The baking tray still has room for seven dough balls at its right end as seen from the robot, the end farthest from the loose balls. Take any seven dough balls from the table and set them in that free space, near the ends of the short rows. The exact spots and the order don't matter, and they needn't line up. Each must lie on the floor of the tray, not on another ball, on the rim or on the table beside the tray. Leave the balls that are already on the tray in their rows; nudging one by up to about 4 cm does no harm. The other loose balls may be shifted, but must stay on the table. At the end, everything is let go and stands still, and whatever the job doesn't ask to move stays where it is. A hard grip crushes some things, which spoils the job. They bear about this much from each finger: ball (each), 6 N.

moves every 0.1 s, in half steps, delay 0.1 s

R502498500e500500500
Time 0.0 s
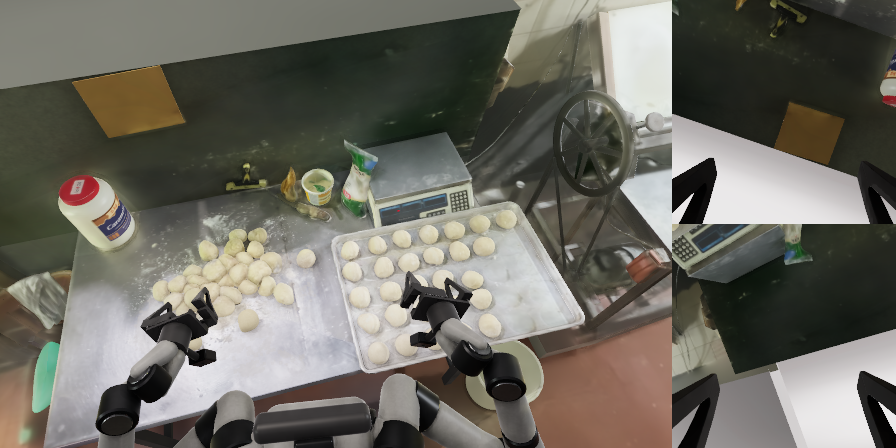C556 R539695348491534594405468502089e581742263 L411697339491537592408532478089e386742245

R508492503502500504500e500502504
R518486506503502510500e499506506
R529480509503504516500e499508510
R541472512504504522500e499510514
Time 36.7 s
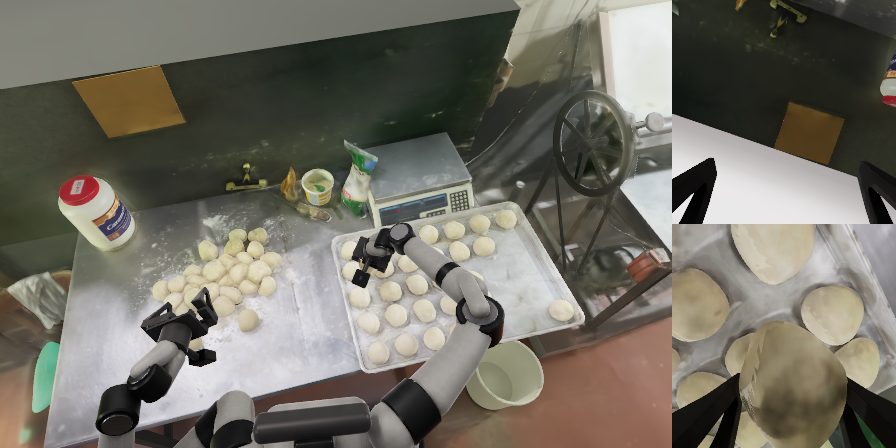C556 R518769395497599513411491546058e562686318 L411697339491537592408532478089e386742245

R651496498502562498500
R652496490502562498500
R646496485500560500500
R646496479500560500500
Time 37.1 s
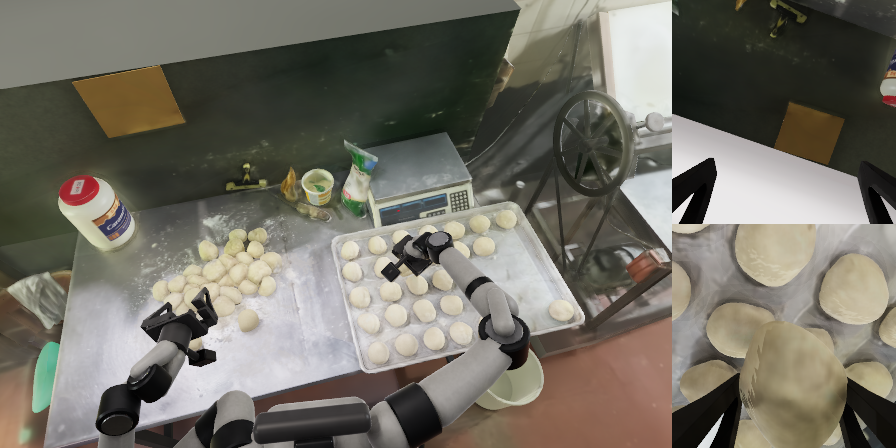C556 R547769394502599513438491578058e569684308 L411697339491537592408532478089e386742245

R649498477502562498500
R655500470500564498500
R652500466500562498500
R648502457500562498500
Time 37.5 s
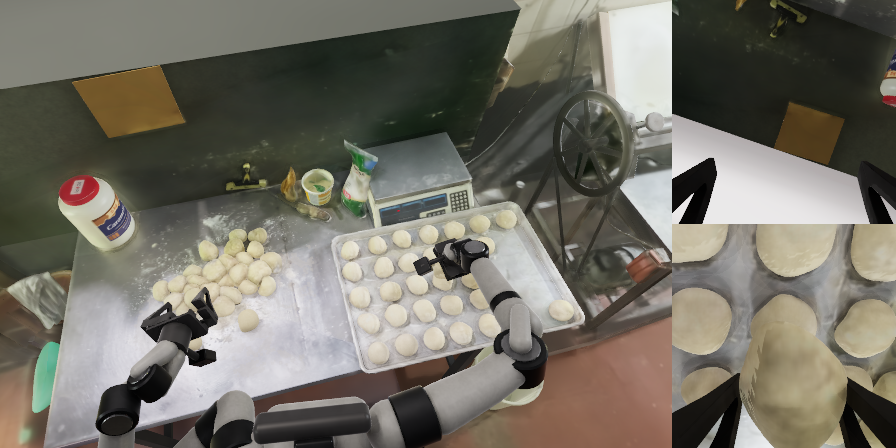C556 R575768390508599511476491597058e574682300 L411697339491537592408532478089e386742245

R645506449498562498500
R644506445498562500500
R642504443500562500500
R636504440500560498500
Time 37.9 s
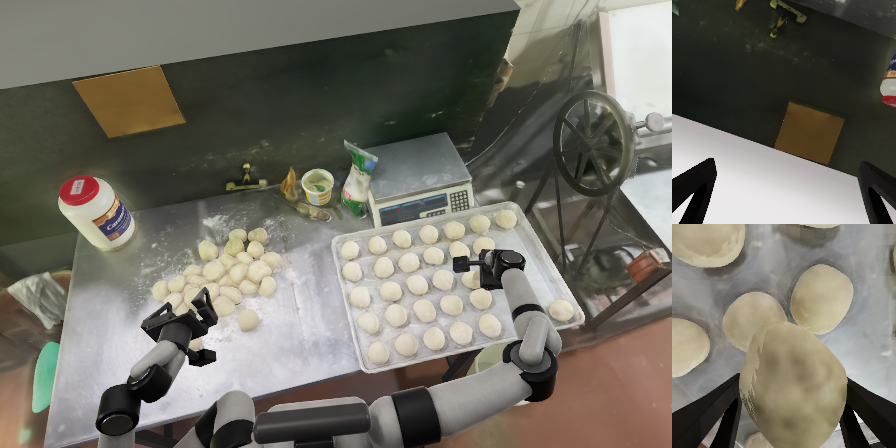C556 R604769380511599506518492598058e577683295 L411697339491537592408532478089e386742245

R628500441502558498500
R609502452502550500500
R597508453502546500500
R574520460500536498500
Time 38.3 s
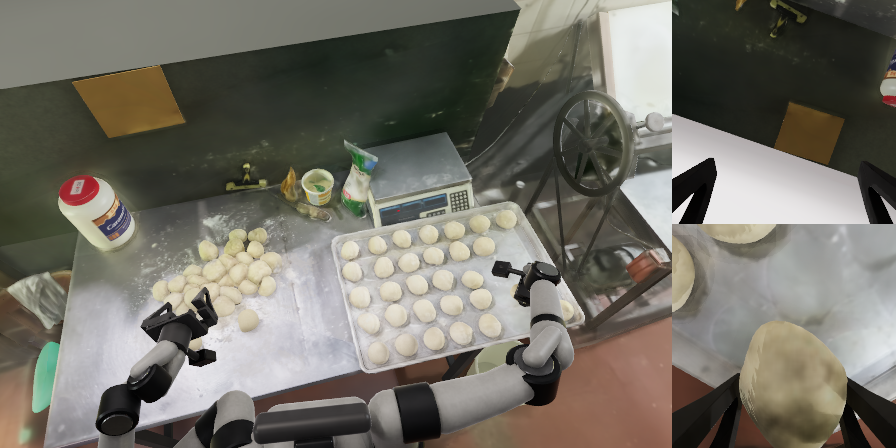C556 R626770369513599502550492586058e578684294 L411697339491537592408532478089e386742245

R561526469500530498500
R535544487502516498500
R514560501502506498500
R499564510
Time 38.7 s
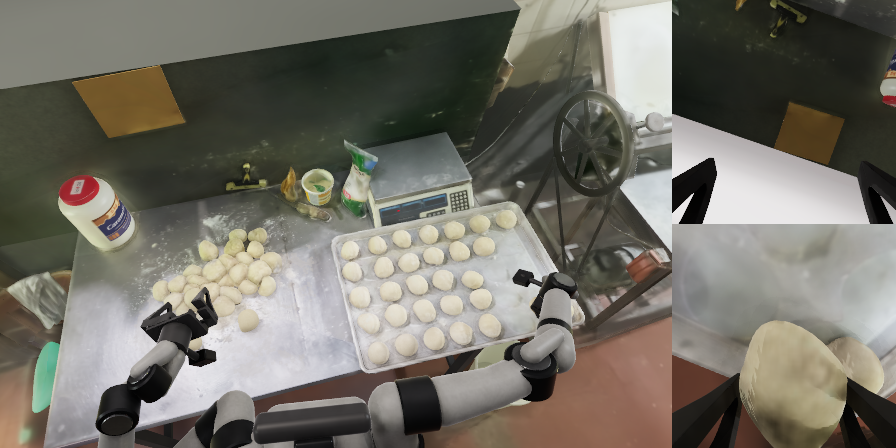C556 R639777360514599497567493574058e579689297 L411697339491537592408532478089e386742245

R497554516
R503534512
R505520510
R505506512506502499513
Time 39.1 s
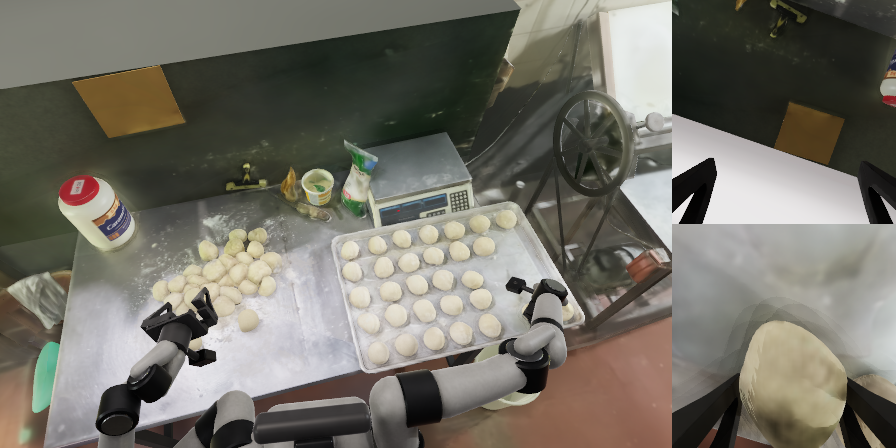C556 R638787360513599496567494574058e579694300 L411697339491537592408532478089e386742245

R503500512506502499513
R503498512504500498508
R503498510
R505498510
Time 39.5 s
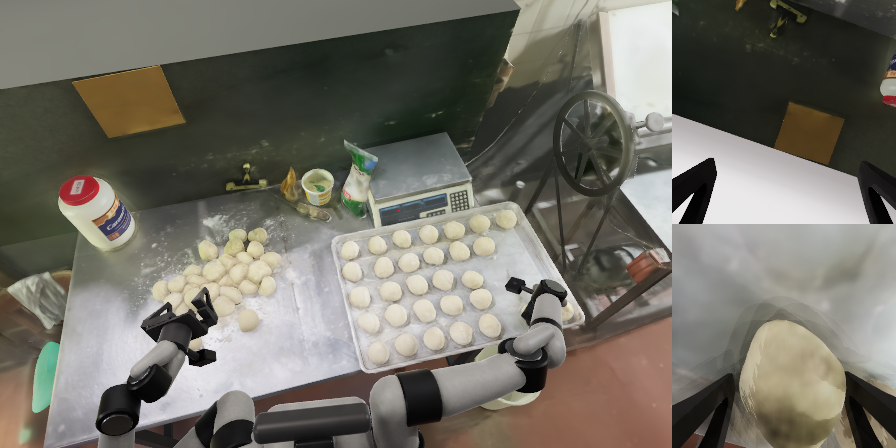C556 R638788360513599497567493574069e579694301 L411697339491537592408532478089e386742245

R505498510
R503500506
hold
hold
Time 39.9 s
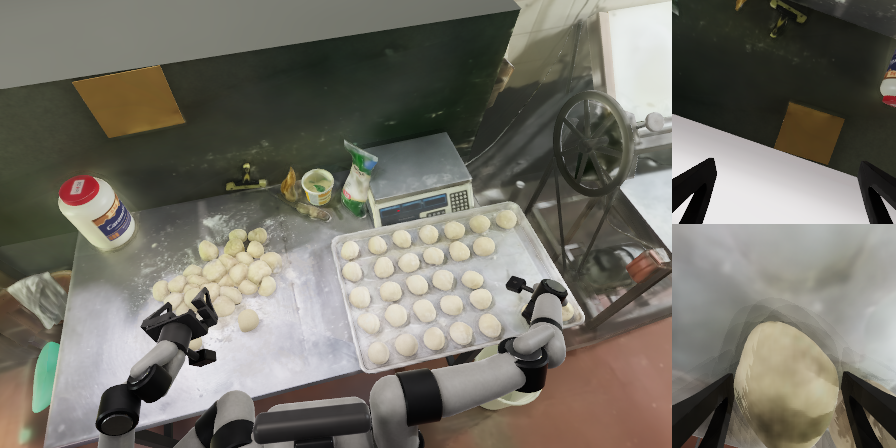C556 R639788361514599498567492574069e579695301 L411697339491537592408532478089e386742245

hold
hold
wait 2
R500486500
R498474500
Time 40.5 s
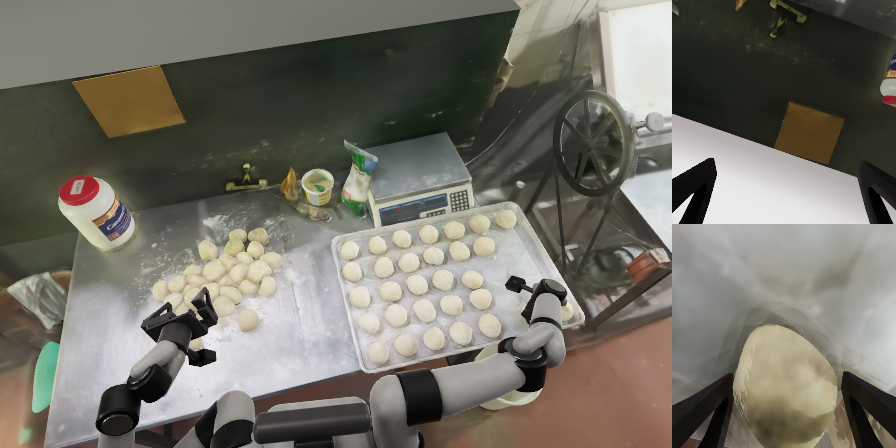C556 R639788362514599499567492574069e579694301 L411697339491537592408532478089e386742245

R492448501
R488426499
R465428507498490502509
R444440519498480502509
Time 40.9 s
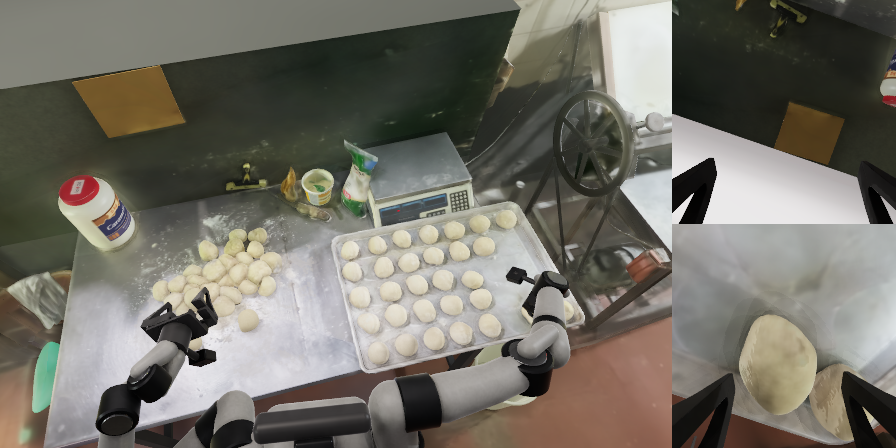C556 R636777365514599501565490575071e579689298 L411697339491537592408532478089e386742245

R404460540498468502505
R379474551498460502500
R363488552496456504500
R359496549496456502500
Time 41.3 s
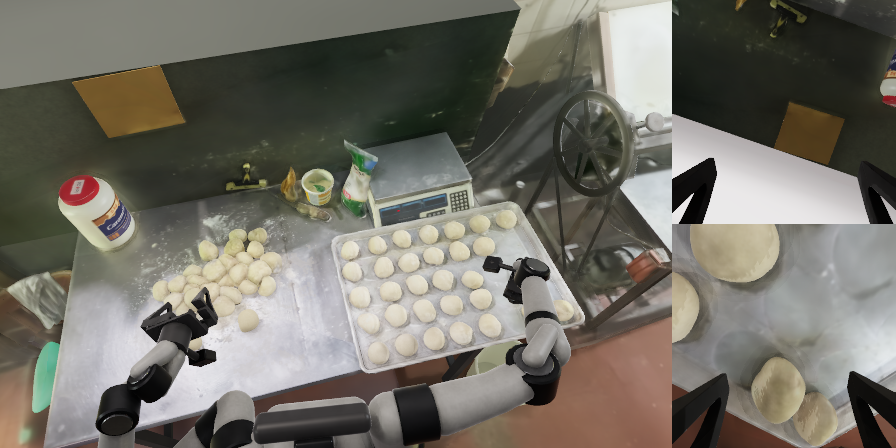C556 R617768375513599505546489588077e577683294 L411697339491537592408532478089e386742245

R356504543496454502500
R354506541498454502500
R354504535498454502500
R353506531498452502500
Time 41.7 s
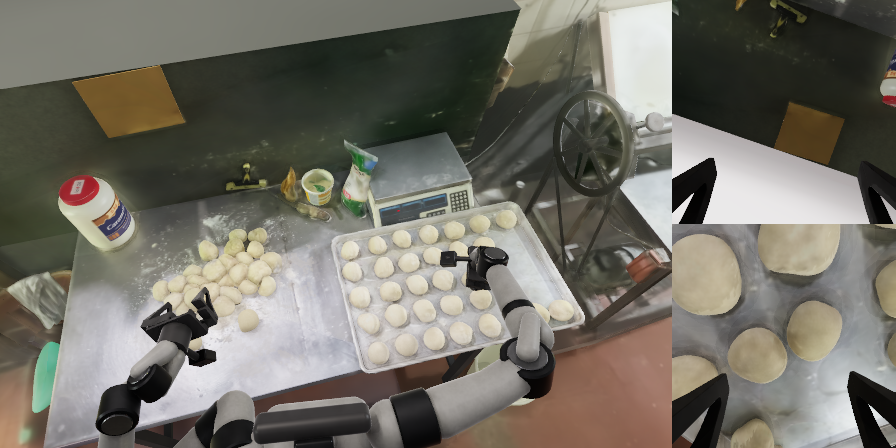C556 R588768385510599508517490598077e575682297 L411697339491537592408532478089e386742245

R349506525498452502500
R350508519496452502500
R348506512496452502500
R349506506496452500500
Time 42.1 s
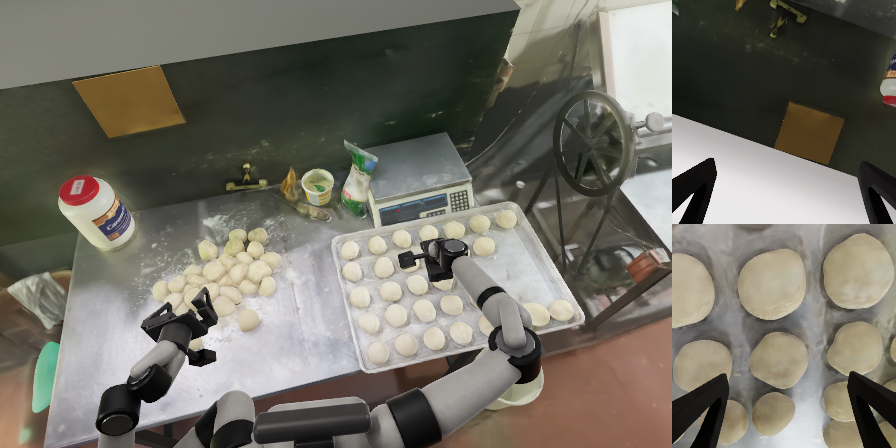C556 R558768391505599511484490598077e571681303 L411697339491537592408532478089e386742245

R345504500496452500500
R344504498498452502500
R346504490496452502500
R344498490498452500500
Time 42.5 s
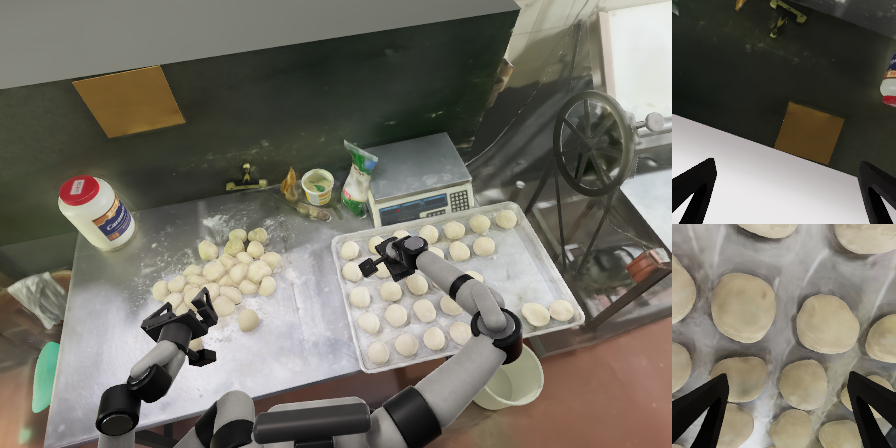C556 R527769392500599511453491588077e564682312 L411697339491537592408532478089e386742245

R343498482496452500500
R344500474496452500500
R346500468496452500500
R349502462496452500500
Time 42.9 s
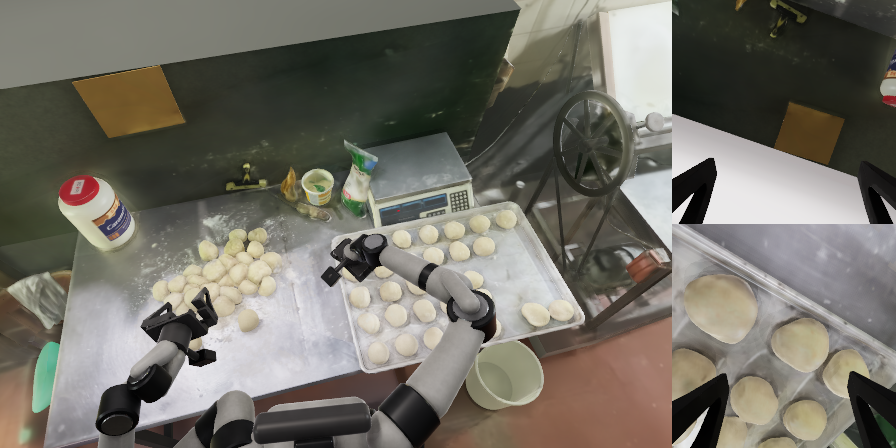C556 R496768390496599510427490568077e555684321 L411697339491537592408532478089e386742245

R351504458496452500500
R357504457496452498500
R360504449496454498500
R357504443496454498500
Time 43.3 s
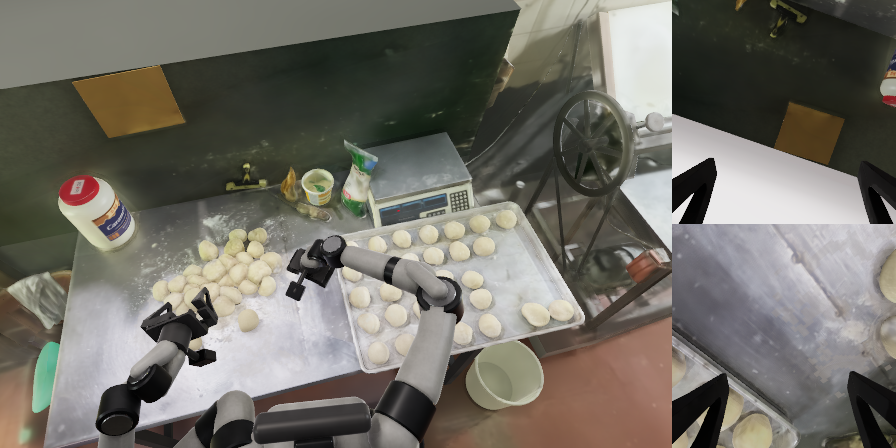C556 R466768382492599507409490539077e541687330 L411697339491537592408532478089e386742245

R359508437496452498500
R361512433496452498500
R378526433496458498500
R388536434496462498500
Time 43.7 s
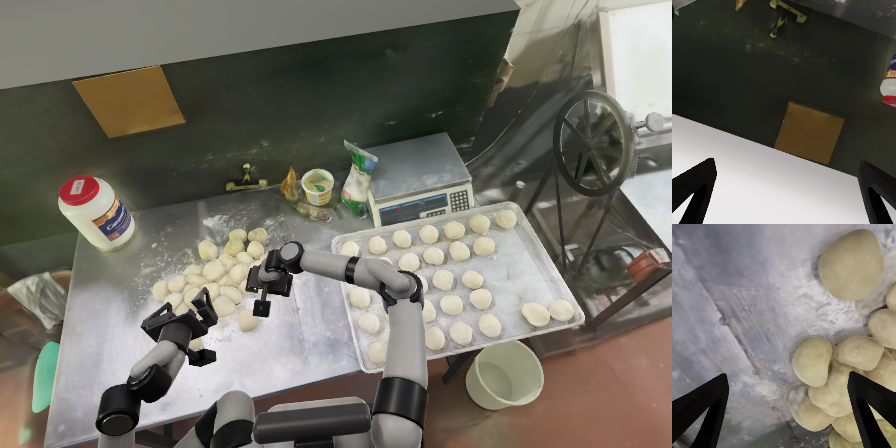C556 R441769372491600503401491511077e526692336 L411697339491537592408532478089e386742245

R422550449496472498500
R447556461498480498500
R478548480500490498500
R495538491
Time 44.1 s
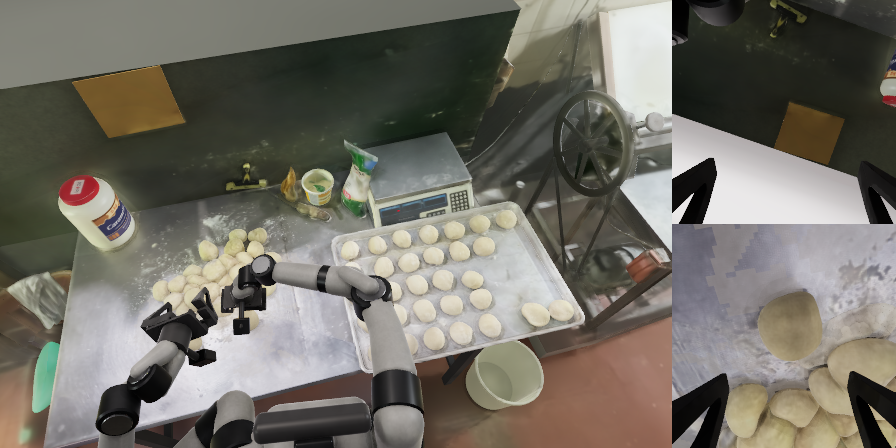C556 R422777362490600500401490490077e510701337 L411697339491537592408532478089e386742245

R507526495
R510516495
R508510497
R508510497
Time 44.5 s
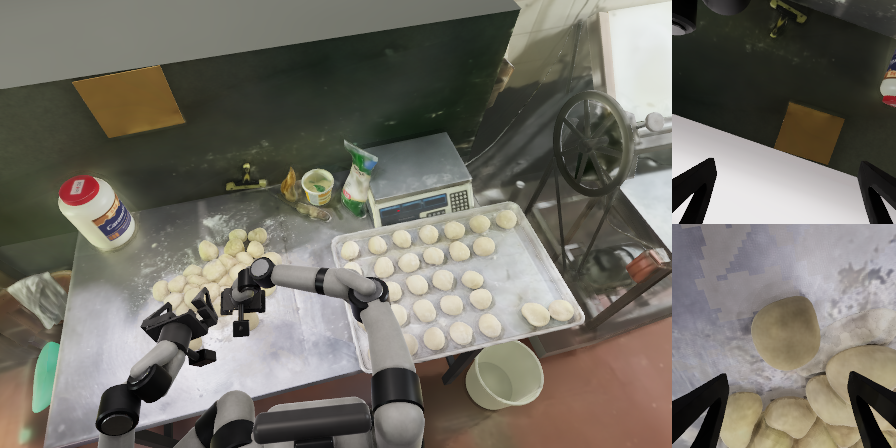C556 R421780362490600500401490490077e509703337 L411697339491537592408532478089e386742245

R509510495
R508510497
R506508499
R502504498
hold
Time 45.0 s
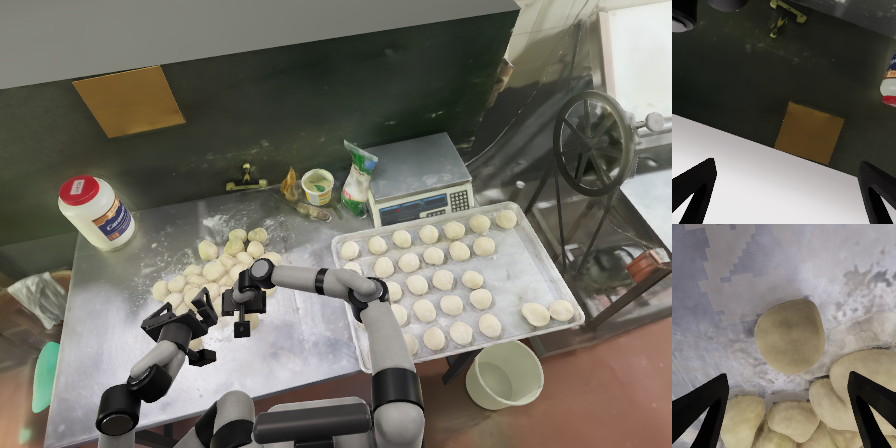C556 R422781361491600500401491489077e509703337 L411697339491537592408532478089e386742245

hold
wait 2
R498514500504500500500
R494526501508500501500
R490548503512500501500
